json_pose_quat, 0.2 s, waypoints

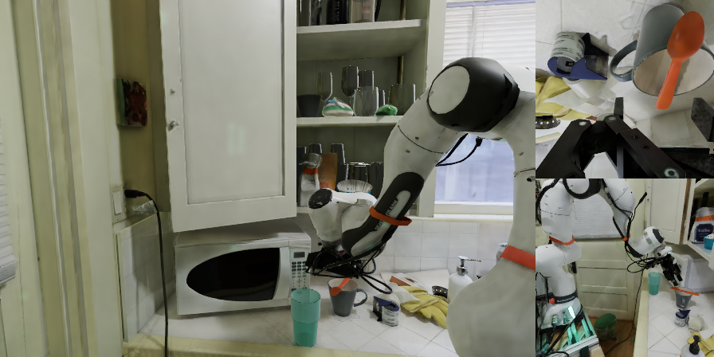R 564 -245 162, 22 -56 -80, 94 35 1, 66. Camera -71 447 573, 85 -52 -11, -52 -85 -1
{"arm": {"position": [0.564, -0.245, 0.162], "rotation": [0.261, 0.542, 0.779, -0.176], "gripper": 0.066}}

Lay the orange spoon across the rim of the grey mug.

{"arm": {"position": [0.561, -0.243, 0.164], "rotation": [0.258, 0.537, 0.783, -0.178]}}
